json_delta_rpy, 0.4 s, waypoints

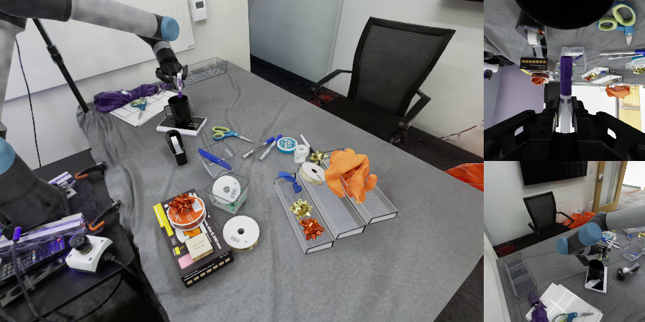R 564 151 211, -15 -90 -41, 99 -15 -4, 13. Camera 270 -725 624, 39 62 -68, 82 -58 -6

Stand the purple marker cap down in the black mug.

{"arm": {"position": {"x": 3.0, "y": 47.1, "z": -13.1}, "rotation": {"roll": -17.0, "pitch": 0.2, "yaw": -1.5}, "grip": 0.00}}
